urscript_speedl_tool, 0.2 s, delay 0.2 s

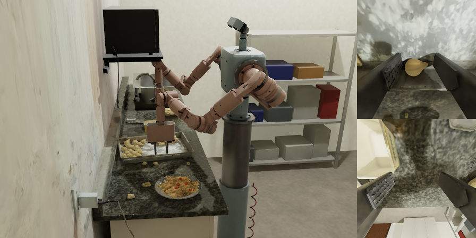R -123 747 2188, 2 100 1, -9 -1 100, 82. L -96 841 1734, 0 100 0, 97 0 22, 55. Camera 863, 0 34 94, 100 0 0

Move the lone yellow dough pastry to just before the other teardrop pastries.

speedl(in_tool([0.000, 0.000, 0.000, 0.00, 0.00, 0.00]), a=5) # right
rq_move(1) # right
speedl(in_tool([-0.028, -0.009, 0.019, -0.01, 0.00, -0.02]), a=5) # left
rq_move(94) # left
